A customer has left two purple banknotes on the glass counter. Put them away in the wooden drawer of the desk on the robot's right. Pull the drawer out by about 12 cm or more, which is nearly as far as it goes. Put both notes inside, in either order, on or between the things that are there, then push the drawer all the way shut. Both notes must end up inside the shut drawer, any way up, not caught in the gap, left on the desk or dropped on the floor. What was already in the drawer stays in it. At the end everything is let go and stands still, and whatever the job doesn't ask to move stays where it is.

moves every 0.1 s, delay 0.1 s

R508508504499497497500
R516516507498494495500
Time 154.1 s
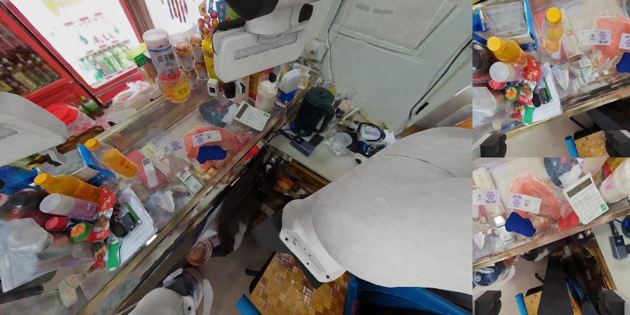C562 R513559332501600496587501549078e570471236 L412559275502600499586499551078e468471176

R526526512497491491500
R533534516496489489500
R535538517495488489500
R536540518495487489500
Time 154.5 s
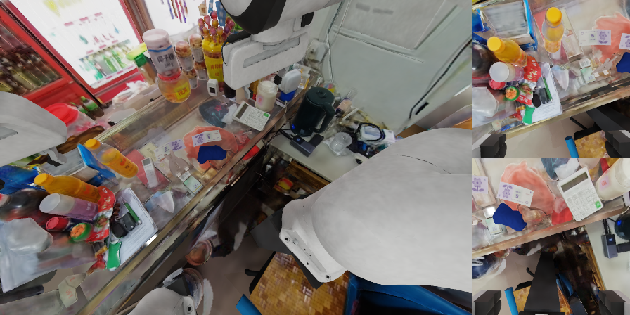C562 R519564335509599494584496555078e568469240 L412559275502600499586499551078e468471176

R536541517495486489500
R536541517495485489500
R527532513496488492500
R527532511496488492500
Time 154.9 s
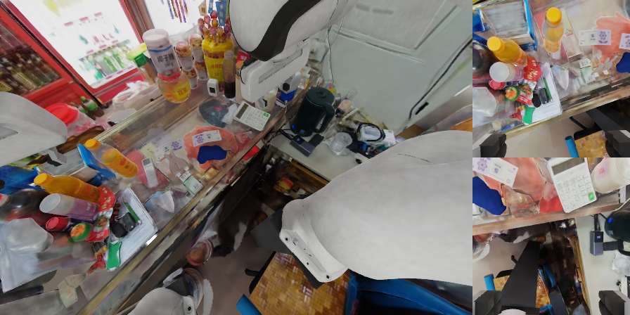C562 R529575339521597491576489565078e563466248 L412559275502600499586499551078e468471176

R529533511496487492500
R533536512496486491500
R527531509496489493500
R527534508495488493500
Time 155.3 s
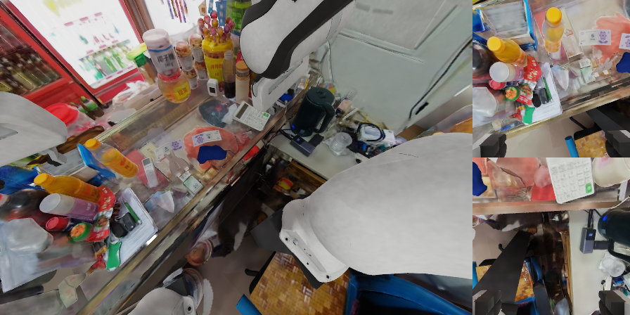C562 R537583343531595491567485573078e559465257 L412559275502600499586499551078e468471176

R529535507495486493500
R533539508495485492500
R526532506495488494500
R527534504495488495500
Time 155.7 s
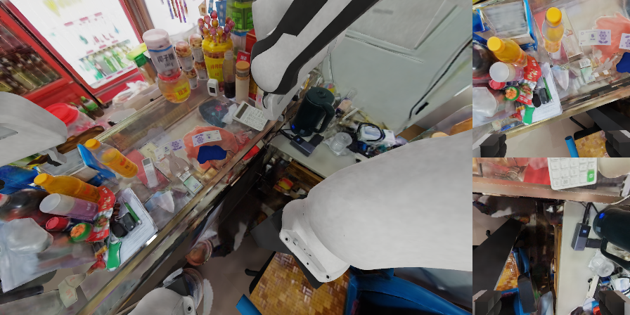C562 R545591345540591491557483581078e555465266 L412559275502600499586499551078e468471176

R528536503494486495500
R532539504494484494500
R525532502494488496500
R525535500494488496500
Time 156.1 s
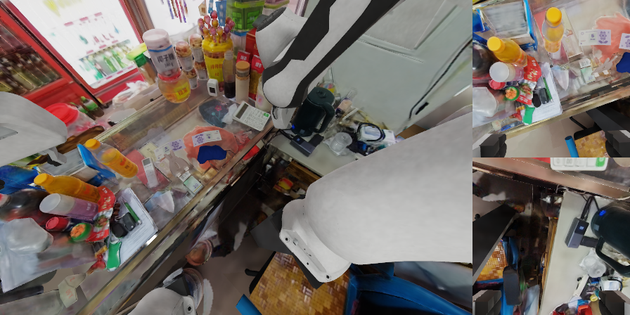C562 R553600346547588492545484588078e553466275 L412559275502600499586499551078e468471176

R526536500493486496500
R530540500493484496500
R524532500494488497500
R524534499494488497460
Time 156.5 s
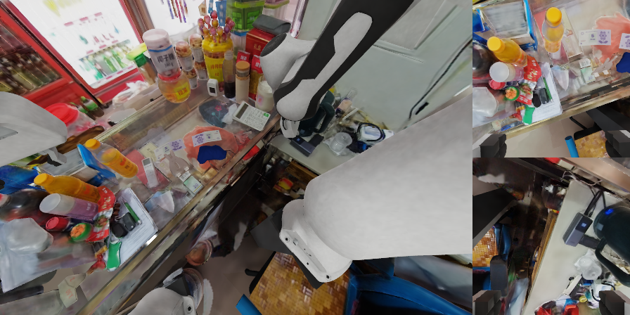C562 R560609345552585494532487594078e552468285 L412559275502600499586499551078e468471176

R525536500494487497460
R528540499493485497460
R522533499495490498460
R522536497494490498480
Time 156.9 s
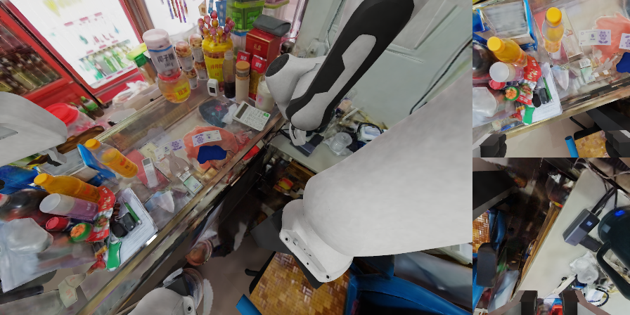C562 R568617344556582496518492598010e551471295 L412559275502600499586499551078e468471176

R523538496494488498500
R526542494493486498500
R529546490492486499500
R530548489491486499500
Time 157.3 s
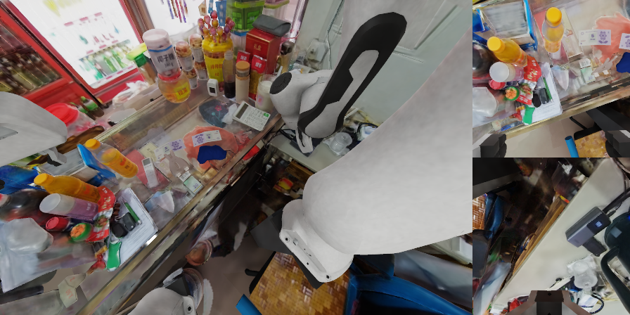C562 R575626342559580499505498600000e551477305 L412559275502600499586499551078e468471176

R529548488491485499500
R528548487491485500500
R527548485490485500500
R526547484490485501500
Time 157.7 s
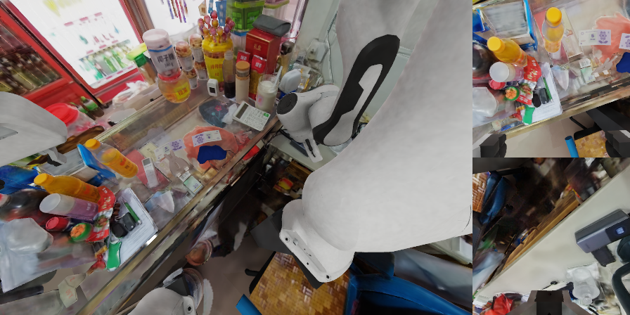C562 R583637338561579501488507599000e551486317 L412559275502600499586499551078e468471176

R526547483490485501500
R526547481490486502500
R525546480490486502500
R525546479489486502500
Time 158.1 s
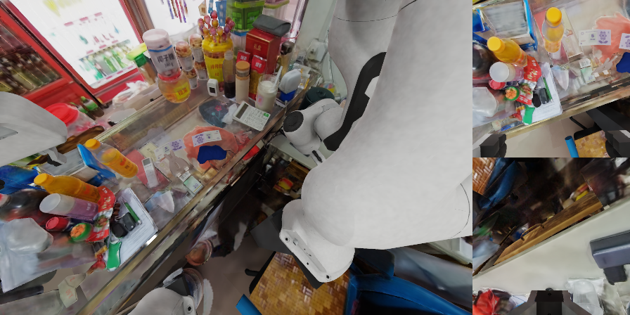C562 R590649333561579504472517595000e553497327 L412559275502600499586499551078e468471176

R524546477488486503500
R523546477489486503500
R523546477489486503500
R523546476489486503500
